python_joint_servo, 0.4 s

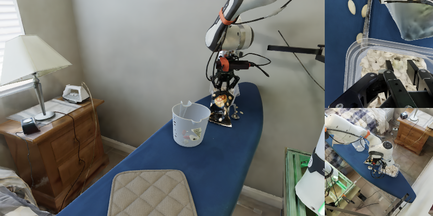R joints -15 17 -32 -125 13 139 13, 380 -401 46, -1 1 -100, 93 37 0, 27. Camera 202 590 432, 41 -80 -43, -89 -45 -1
arm.servo_j([-0.265, 0.299, -0.552, -2.186, 0.219, 2.421, 0.236])
arm.gripper.move(0.027)

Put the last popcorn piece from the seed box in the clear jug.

arm.servo_j([-0.267, 0.298, -0.549, -2.208, 0.230, 2.454, 0.223])
arm.gripper.move(0.000)
